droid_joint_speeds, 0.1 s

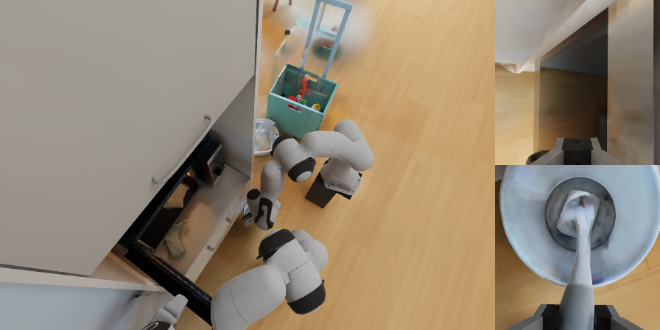R joints 50 61 10 -118 45 173 80, 236 97 173, -23 10 -97, -43 -90 1, 25. L joints 3 -5 58 -115 -12 82 107, 246 653 726, 0 -56 -83, -1 -83 56, 0. Camera 74 488 1789, 23 -36 -90, -85 -53 0

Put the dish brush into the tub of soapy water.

[0.01, 0.00, 0.00, -0.01, 0.00, 0.01, 0.00, 0.41, 0.00, 0.00, 0.00, 0.00, 0.00, 0.00, 0.00, 1.00]
